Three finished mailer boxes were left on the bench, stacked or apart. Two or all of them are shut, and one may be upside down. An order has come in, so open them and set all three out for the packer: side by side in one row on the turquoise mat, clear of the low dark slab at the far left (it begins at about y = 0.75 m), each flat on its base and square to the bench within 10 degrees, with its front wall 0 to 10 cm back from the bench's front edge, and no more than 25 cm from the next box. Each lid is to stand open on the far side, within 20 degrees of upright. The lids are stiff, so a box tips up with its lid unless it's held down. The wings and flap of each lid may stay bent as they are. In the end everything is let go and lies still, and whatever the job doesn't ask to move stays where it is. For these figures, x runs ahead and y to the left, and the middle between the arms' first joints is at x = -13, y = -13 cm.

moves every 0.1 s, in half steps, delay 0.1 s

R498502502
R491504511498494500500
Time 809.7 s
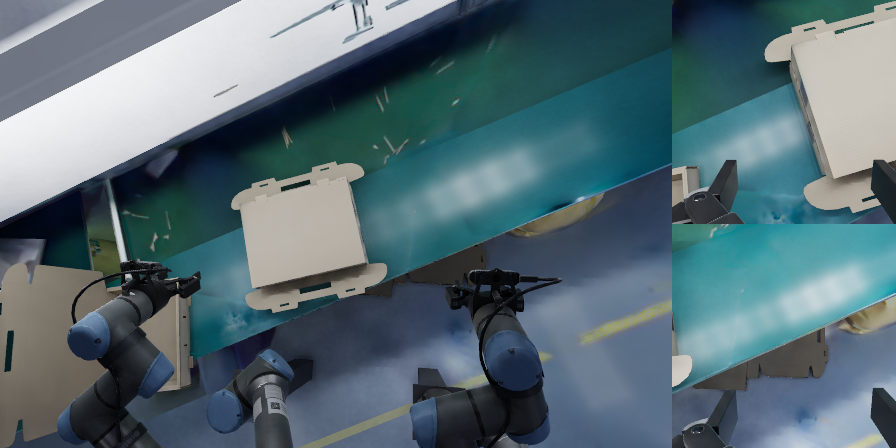C574 R540734265501589545600500497087 L360730272502588547600501494088

R479510524496486498500
R466514537492476497500
R455518547492468497500
R443524558490462497500
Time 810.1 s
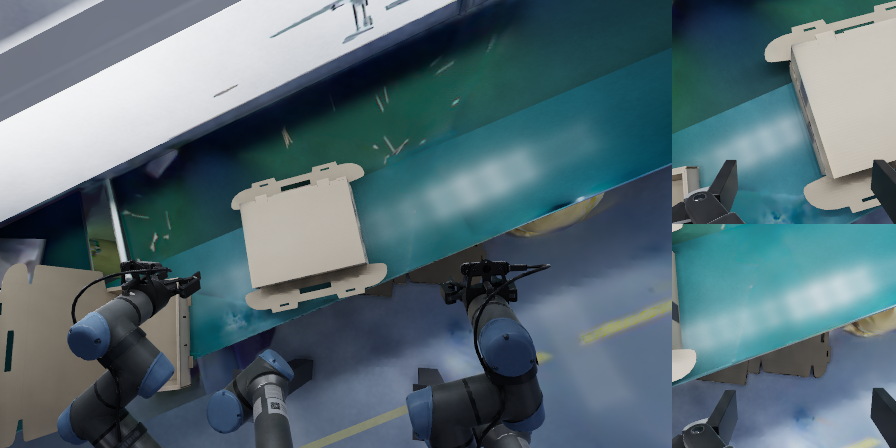C574 R536736269498590543600498507087 L360730272502588547600501494088

R436532567490456497500
R427540575490452497500
R421548580490446497500
R414556583492442499500
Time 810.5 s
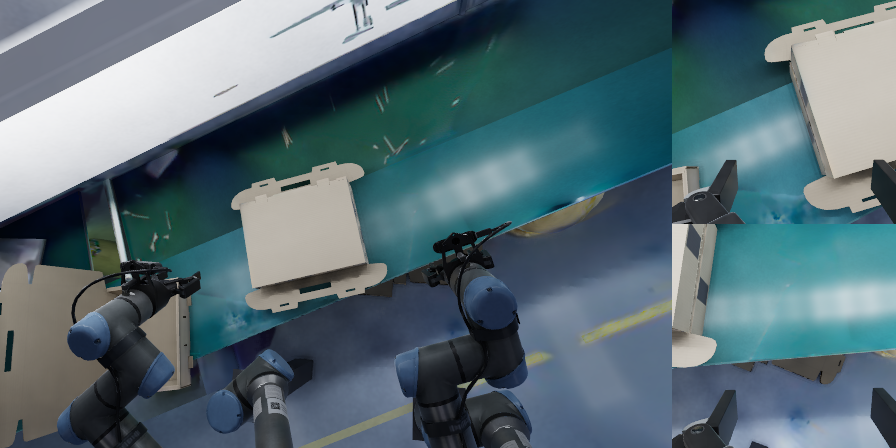C574 R523744283488593534592498539087 L360730272502588547600501494088

R410564587492438501500
R406574586494436503500
R404582586494436503500
R403588582495436506500
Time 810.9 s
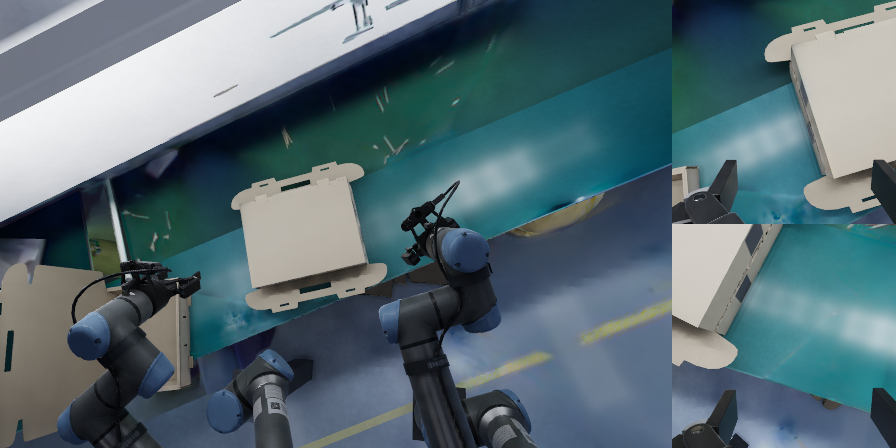C574 R509755296477594524574501567087 L360730272502588547600501494088

R403594578497436508500
R405598574499436512500
R410602569501438512500
R413604561502440514500
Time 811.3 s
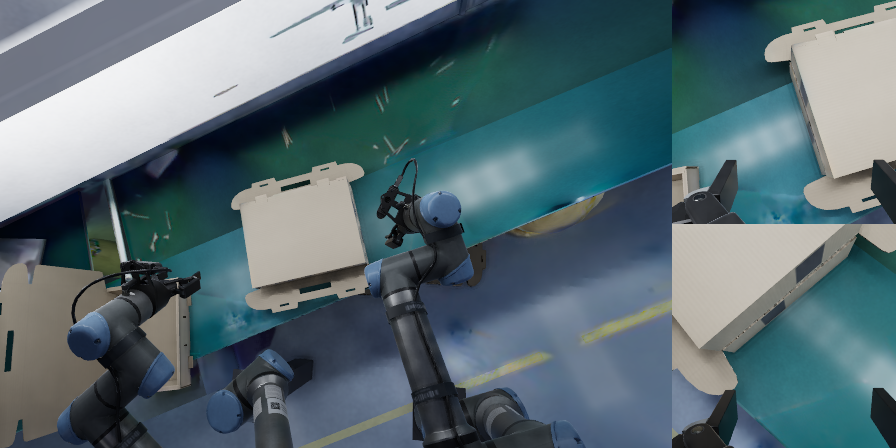C574 R492772310465593510541506591087 L360730272502588547600501494088

R418604553504444515500
R425602546504448517500
R431598541504454515500
R440592532506458515500
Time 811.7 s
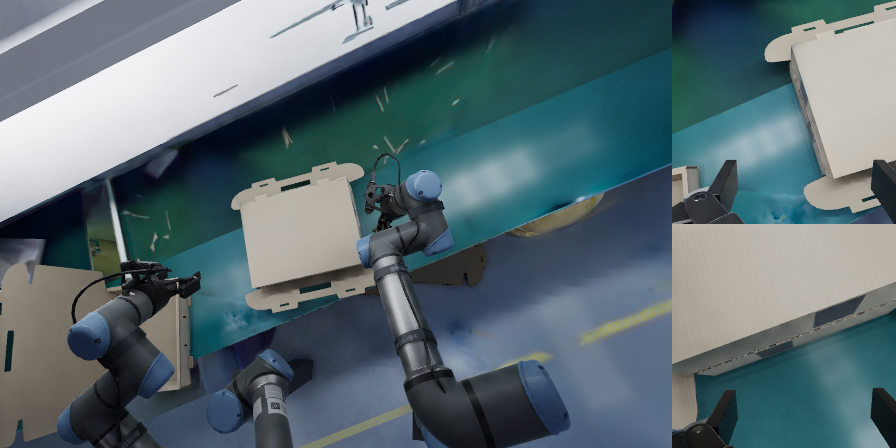C574 R477791319455589498507506600087 L360730272502588547600501494088

R447582526506464515500
R456570519504470515500
R464558516503476510500
R473544511503482508500
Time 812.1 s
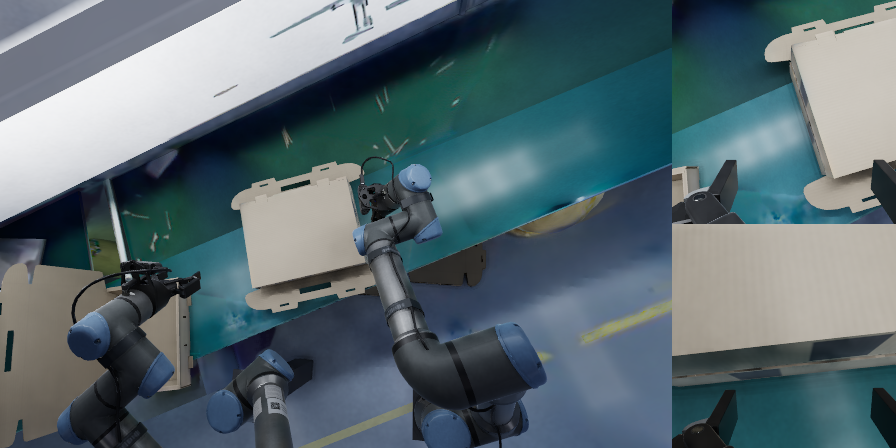C574 R468805324449585490485502599087 L360730272502588547600501494088

R483526506504488504500
R492512503502496502500
R498502502
hold
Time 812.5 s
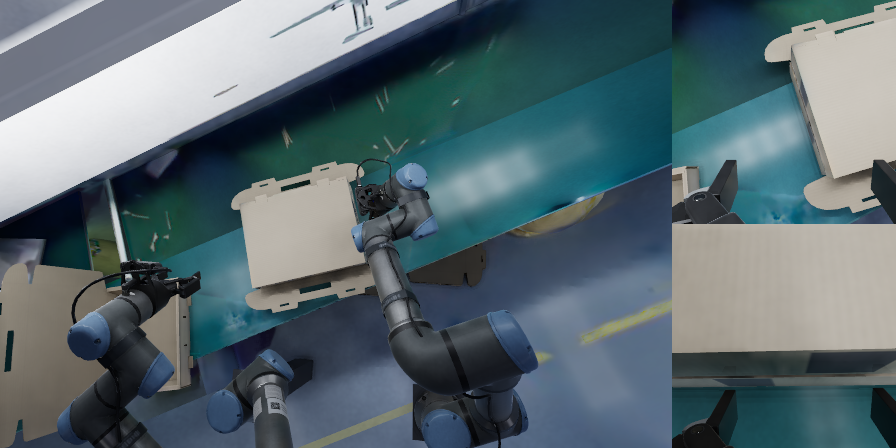C574 R466810325447584488479501598087 L360730272502588547600501494088

hold
hold
R460498494
R386492477
R355488466
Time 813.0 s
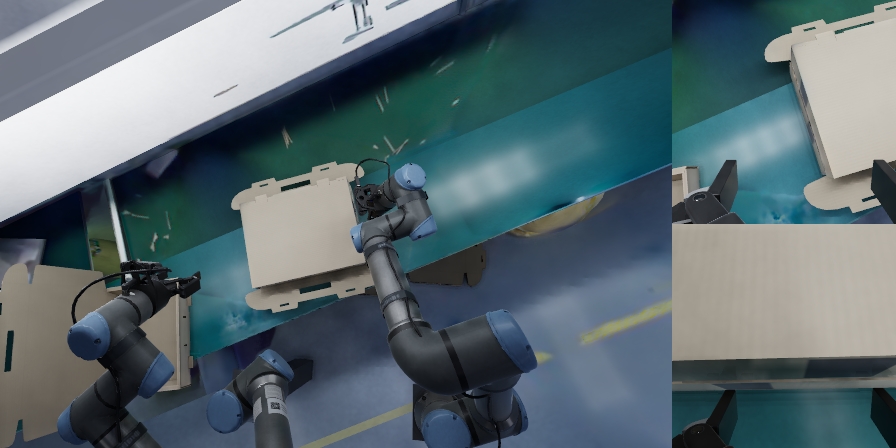C574 R462809324447584488479500598087 L360730272502588547600501494088

R402494475
R471498491
hold
hold
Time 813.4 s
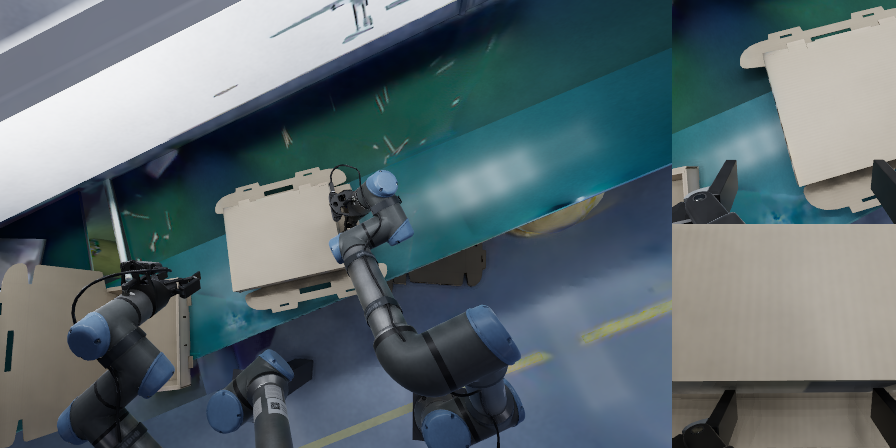C574 R446808320447584488479501598087 L360730272502588547600501494088

hold
R512494503
R522488504
R529482507
R529480507
R523484507
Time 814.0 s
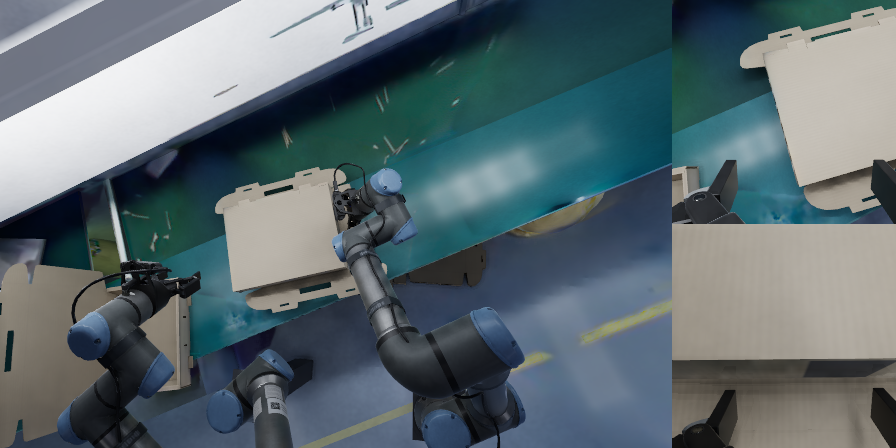C574 R451807321447584488479501598087 L360730272502588547600501494088

R545456509500500502462
R565426515500500502462
R586394519502500500464
R582390519502500500481
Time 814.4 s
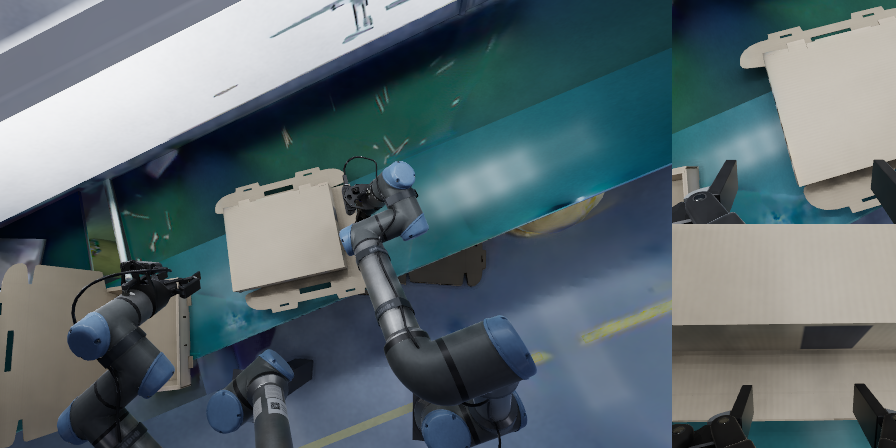C574 R459798323447584488479501598060 L360730272502588547600501494088

R576384518
R570380518
R541420511
R518462504
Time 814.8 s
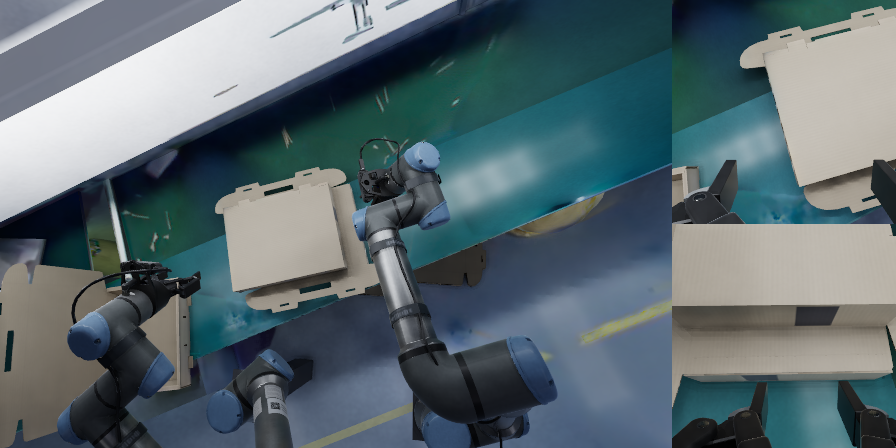C574 R472779326447584488479500598049 L360730272502588547600501494088

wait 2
L500504502498502498500
L497516510495504493500
L494534521488508485500
L491552531482514478500
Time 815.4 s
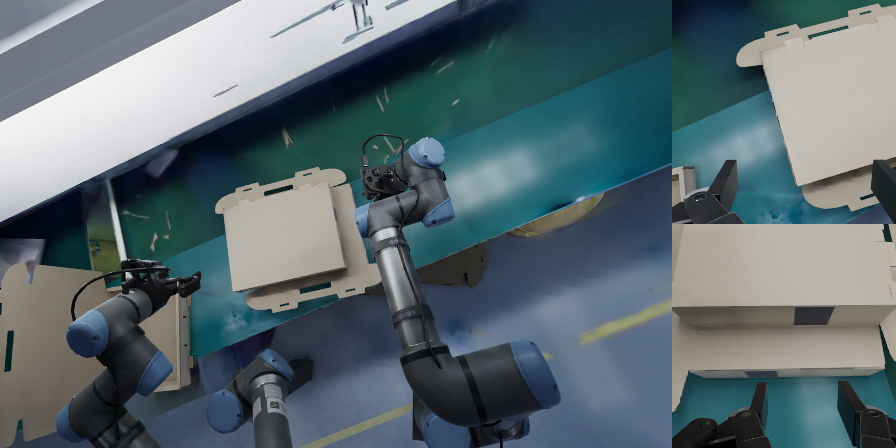C574 R473776326447584488479500598049 L360731273505589545600498492088

L490568539477518469500
L489582543474520461500
L489592547471522453500
L489598549472522447500
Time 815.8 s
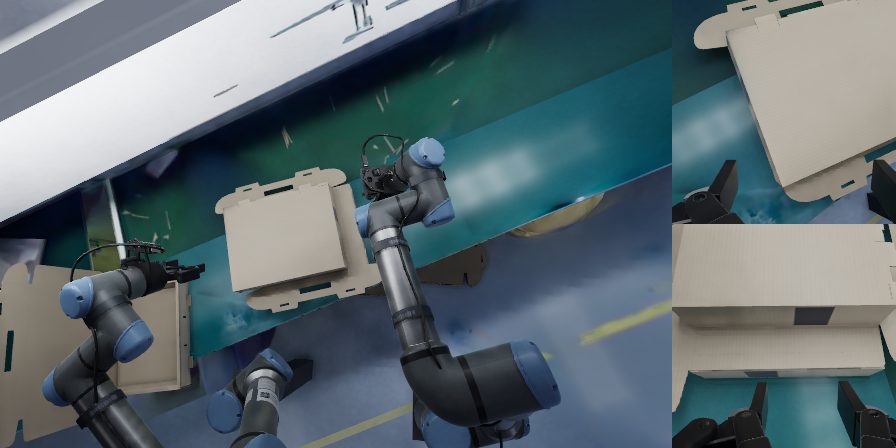C574 R473776326447584488479500598049 L358744280527591531596477483088

L491602549472522443500
L491606549475518437500
L491606547477514433500
L489604547479508431500
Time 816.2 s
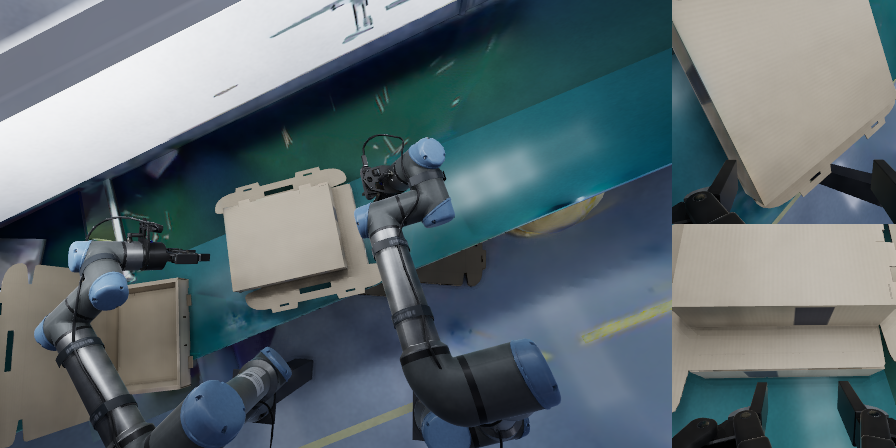C574 R473776326447584488479500598049 L356762289562578510578441479088

L489602547481504432500
L489602547483500432500
L487600545485496434500
L486596541484492440500
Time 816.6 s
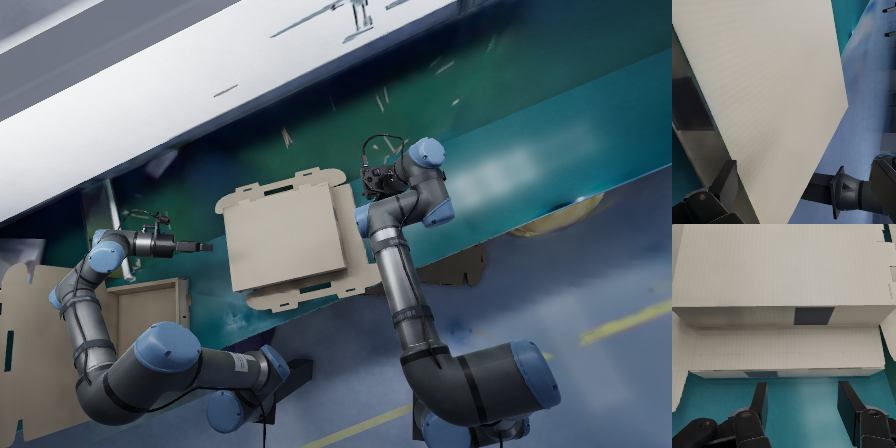C574 R473776326447584488479500598049 L355781297589545501545412486088

L484592538486490446500
L486586533487488452500
L489578529490488459500
L489564523492488467500
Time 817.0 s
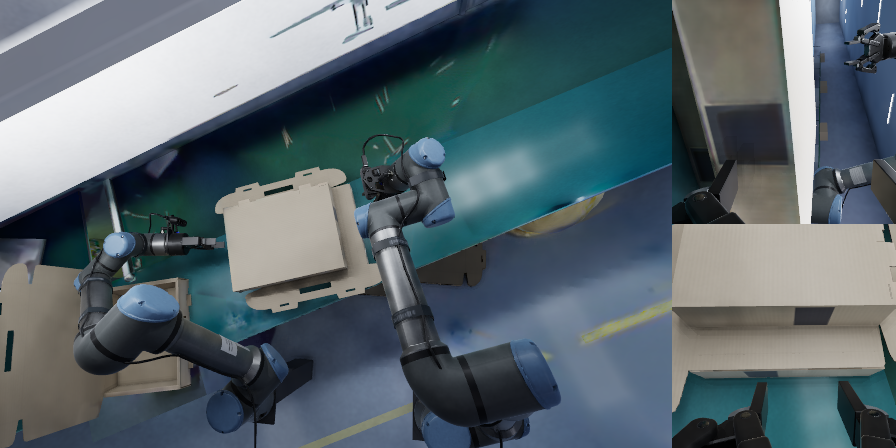C574 R473776326447584488479500598049 L352797304599514504514401496088

L492550517492490477500
L495530510496494485500
L498514504499498494500
L498504502
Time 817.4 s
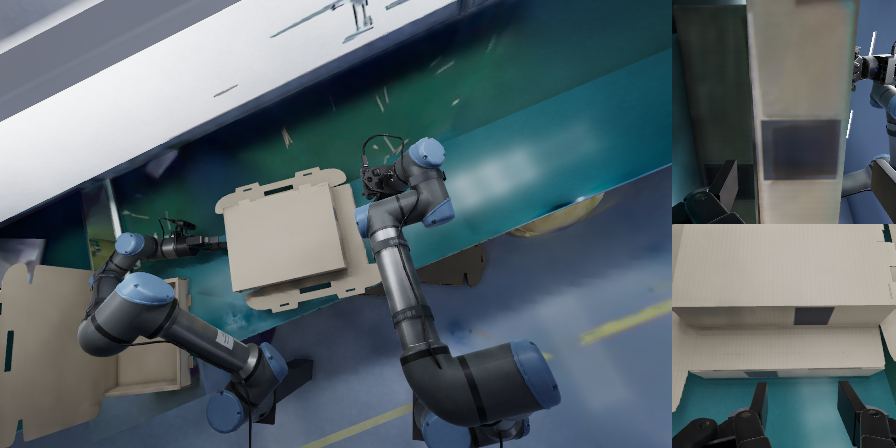C574 R473776326447584488479500598049 L351805306600500509500400500088

hold
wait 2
L528500503
L578500508
L602498509
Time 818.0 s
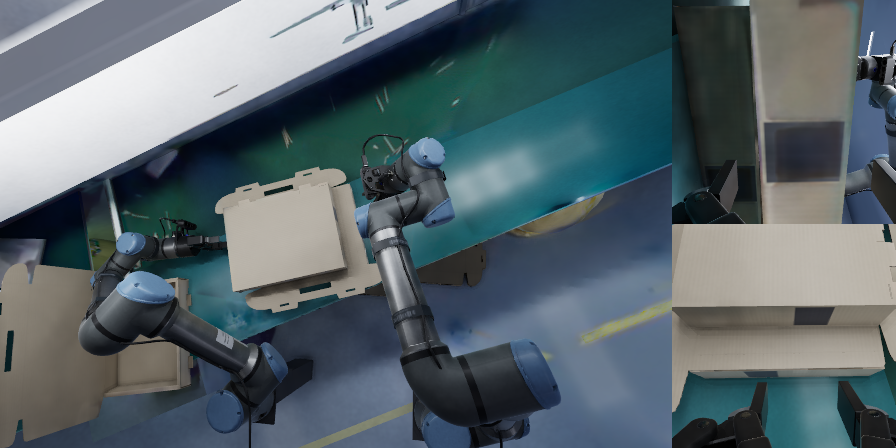C574 R473776326447584488479500598049 L354805307600500509500400500088

L568496505
L522496502
hold
hold
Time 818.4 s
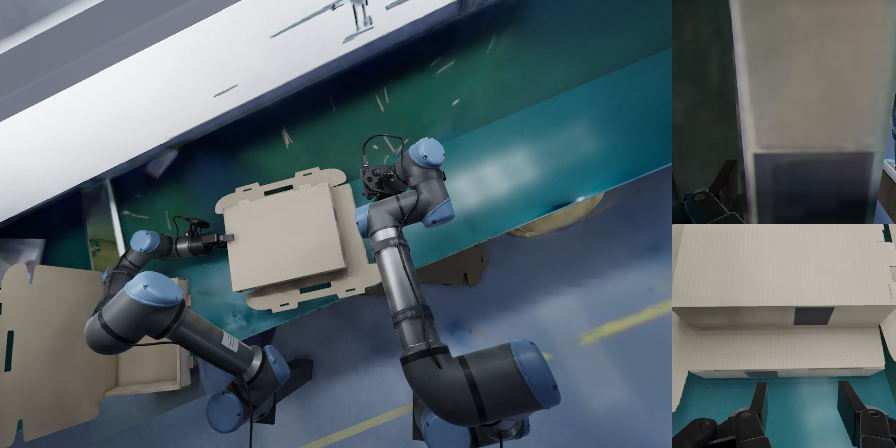C574 R473776326447584488479500598049 L364805308600500509500400500088

hold
L500498500500500500460
L500498500500500500460
L500498500500500500460
L500498500500500500460
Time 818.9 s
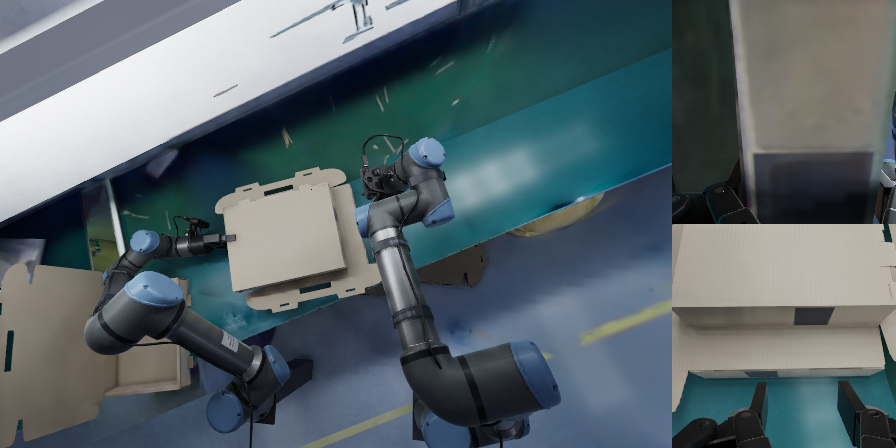C574 R473776326447584488479500598049 L364805308600500509500400500071

L500494500500500500460
L500492500500500500460
L500480500500500500460
L500470500
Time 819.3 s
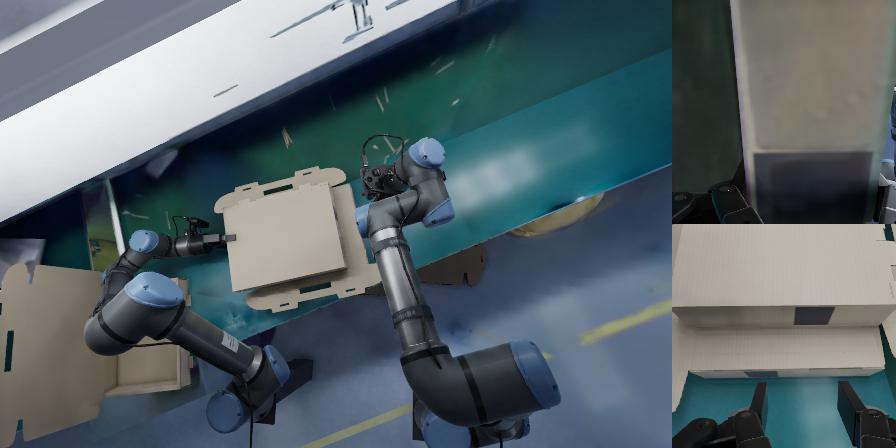C574 R473776326447584488479500598049 L364804308600500509500400500069

L500454500
L500448500
L500464500
L500486500
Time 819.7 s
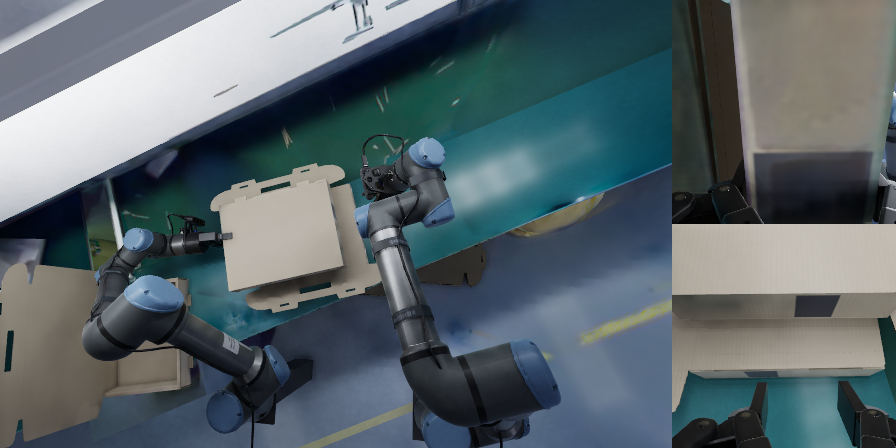C574 R473776326447584488479500598049 L364795308600500509500400500069

hold
hold
L496480500516500502490
L490460497532500503490
L486442496544500505490
